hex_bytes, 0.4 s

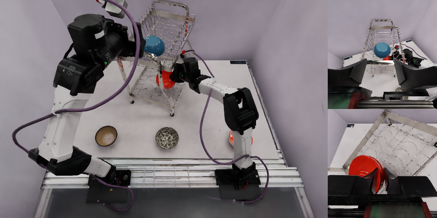R 33 727 654, -50 44 75, 86 37 36, 18. L -118 353 489, 33 14 93, 94 1 -34, 85. Camera 856, -2 86 51, 100 3 0

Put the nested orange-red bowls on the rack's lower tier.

7C781D81D7E27F8800FFF80080080080080080000B
